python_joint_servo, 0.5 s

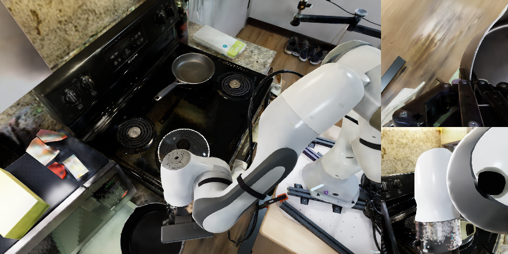R joints 28 22 19 -116 21 139 84, 374 491 78, -22 30 -93, 79 61 1, 5. Camera 312 557 882, 27 -46 -85, -86 -51 0
arm.servo_j([0.495, 0.384, 0.338, -2.028, 0.373, 2.428, 1.462])
arm.gripper.move(0.005)

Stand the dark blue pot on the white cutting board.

arm.servo_j([0.499, 0.388, 0.335, -2.029, 0.378, 2.428, 1.458])
arm.gripper.move(0.000)
